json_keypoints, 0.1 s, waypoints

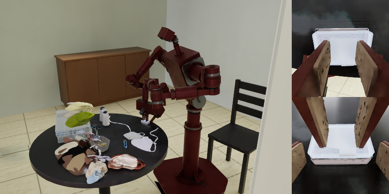R 378 -22 17, 71 44 -55, 53 -85 1, 68. L 397 -11 32, 0 -1 -100, 51 -86 1, 24. Base. Camera 951 1659 850, -30 -89 -34, -95 32 0
{"right": {"points": [292.5, -74.5, 82.9, 355.1, 15.5, 17.1, 401.4, -59.4, 17.7]}, "left": {"points": [396.9, -9.9, 151.9, 407.9, -29.9, 32.0, 385.4, 7.7, 31.7]}, "base": [0.0, 0.0, 0.000]}

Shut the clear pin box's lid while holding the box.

{"right": {"points": [292.7, -74.5, 95.4, 355.3, 15.6, 29.8, 401.9, -59.1, 30.9]}, "left": {"points": [396.8, -10.1, 167.7, 411.0, -35.0, 47.7, 381.0, 14.1, 47.7]}, "base": [0.2, 0.1, 0.000]}
